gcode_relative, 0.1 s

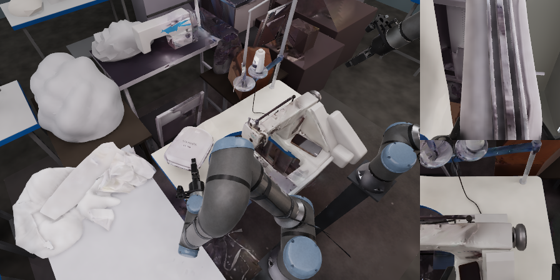R 375 -371 563, 51 -1 -86, 0 -100 1, 87. L 598 319 149, 86 -52 -2, 4 4 100, 63. Camera 66 626 1201, 46 -35 -81, -62 -79 -1

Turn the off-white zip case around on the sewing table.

T2 G91 G1 X-6.1 Y7.8 Z-12.3 A1.0 B0.7 C-4.1 S23.6
